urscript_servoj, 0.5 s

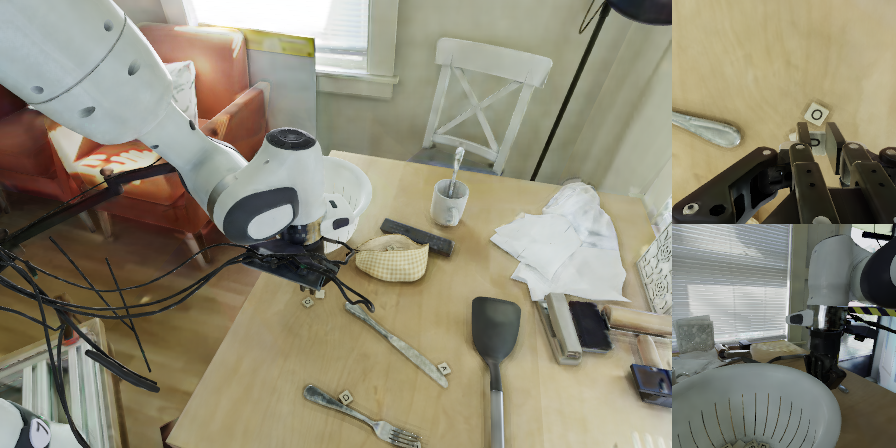R joints 10 17 -1 -137 1 154 -29, 497 80 74, 1 1 -100, -61 79 1, 17. Camera 328 -348 688, 35 63 -70, 87 -50 -2
servoj([0.1791, 0.3049, -0.0240, -2.3891, 0.0197, 2.6943, -0.5028])
rq_move(206)

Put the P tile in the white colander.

servoj([0.2538, 0.1163, 0.0037, -2.2753, -0.0163, 2.3781, -0.3519])
rq_move(255)
